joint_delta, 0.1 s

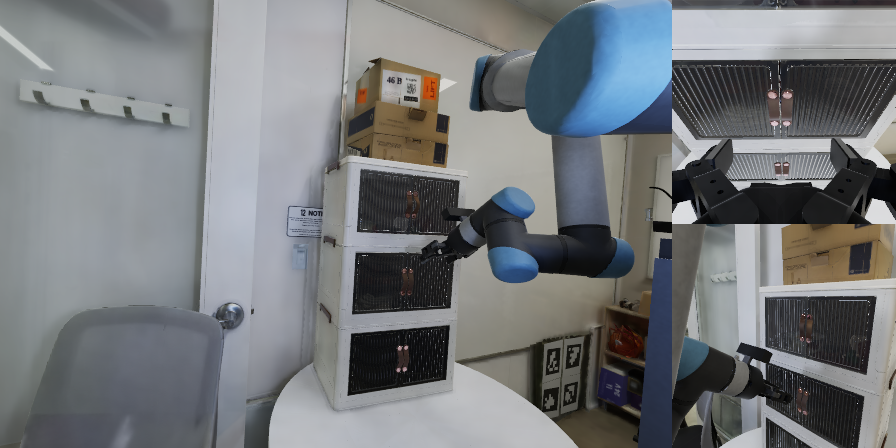R joints -215 -25 129 -246 -64 -19, 567 -97 518, 82 -4 -57, -5 -100 0, 85. Camera -68 461 628, 94 -35 -3, -35 -94 6

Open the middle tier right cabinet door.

R512627369407517549500
